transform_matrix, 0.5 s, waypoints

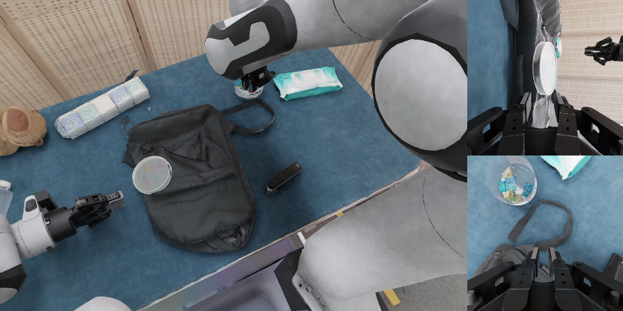R 479 -244 188, 5 -5 -100, -81 -59 -1, 13. L 345 183 79, 17 -96 -22, 3 -22 97, 30. Camera -12 -5 805, 44 -17 -88, -38 -93 -1
right matrix: 0.583 -0.811 0.054 0.479 -0.809 -0.585 -0.052 -0.244 0.074 -0.014 -0.997 0.188; gripper: 0.013
left matrix: 0.985 0.030 0.168 0.345 0.170 -0.220 -0.960 0.183 0.008 0.975 -0.222 0.079; gripper: 0.030

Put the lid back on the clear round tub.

right matrix: 0.911 -0.412 0.019 0.551 -0.412 -0.911 -0.014 -0.281 0.023 0.005 -1.000 0.176; gripper: 0.004
left matrix: 0.975 0.037 0.220 0.367 0.223 -0.189 -0.956 0.184 0.006 0.981 -0.193 0.081
